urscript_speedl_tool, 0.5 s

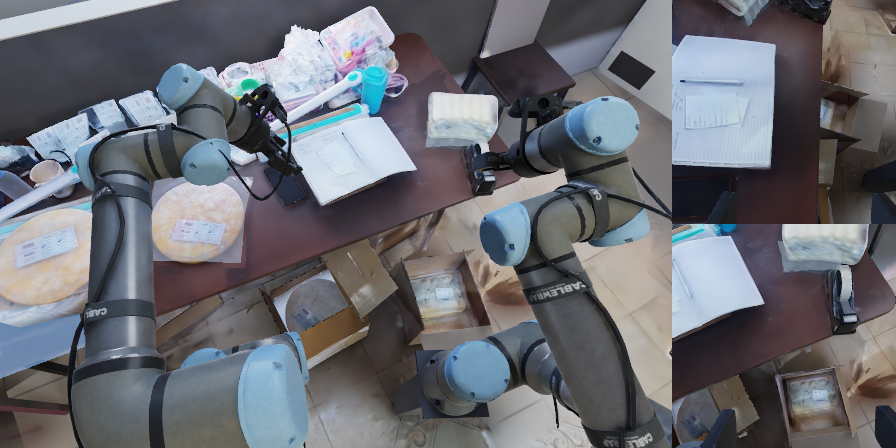R 341 658 485, -1 89 46, 100 0 2, 87. L -100 711 550, 52 84 18, 46 -9 -88, 87. Camera 1074, 0 88 47, 100 0 0

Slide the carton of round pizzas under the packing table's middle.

speedl(in_tool([0.000, 0.000, 0.000, 0.00, 0.00, 0.00]), a=5) # right
rq_move(0) # right
speedl(in_tool([-0.212, -0.099, -0.269, 0.87, 0.00, -1.21]), a=5) # left
rq_move(1) # left
